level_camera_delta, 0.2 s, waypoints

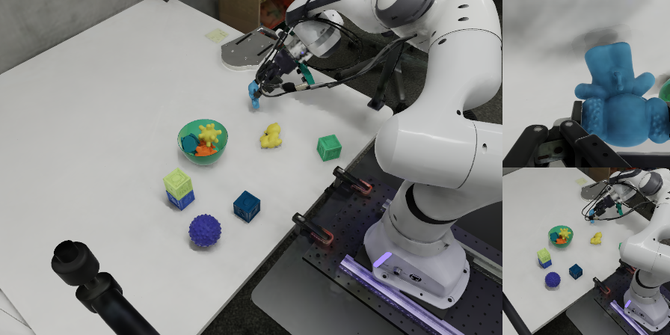R 9 880 996, -72 63 -28, 15 -26 -95, 71. Camera 955, 0 79 61, 100 0 0

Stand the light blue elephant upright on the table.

R498495512503500505460
